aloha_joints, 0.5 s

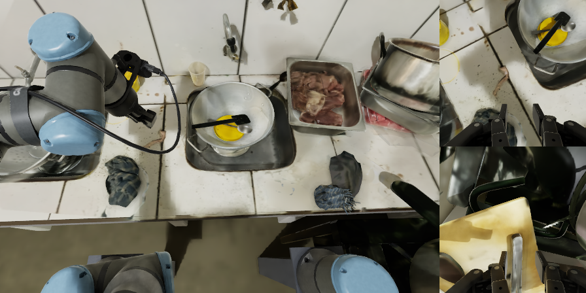R joints -171 -153 -27 -107 107 -287, 69 -1094 234, 22 33 -92, -42 88 22, 43. L joints -83 -72 -122 -67 85 32, 405 194 381, 18 -9 -98, -44 -90 0, 39. Camera 68 2 901, 44 -3 -90, -3 -100 1
[-1.447, -1.249, -2.128, -1.177, 1.480, 0.566, 0.45, -2.977, -2.665, -0.479, -1.862, 1.867, -5.001, 0.49]

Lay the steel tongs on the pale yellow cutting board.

[-1.447, -1.249, -2.128, -1.177, 1.480, 0.566, 0.44, -2.924, -2.450, -0.657, -1.740, 1.748, -4.900, 0.48]
